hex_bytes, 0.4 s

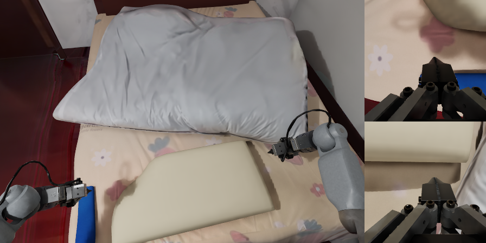R 408 925 485, -36 90 26, -20 -35 92, 0. L -373 927 306, 34 86 39, 21 34 -92, 0. Camera 1102, 1 81 58, 100 -1 0

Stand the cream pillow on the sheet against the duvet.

7BD7FA8E07FE7F7808FFF7BD80D8E67F97FA7FBFFF
